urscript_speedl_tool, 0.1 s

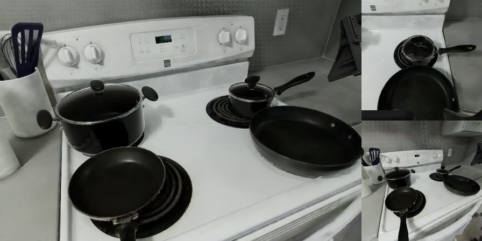R 344 184 457, -31 61 73, 92 1 38, 73. Camera 416, -1 54 84, 100 2 0

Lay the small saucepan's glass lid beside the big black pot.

speedl(in_tool([0.053, -0.008, 0.133, 0.00, 0.16, 0.01]), a=5)
rq_move(3)
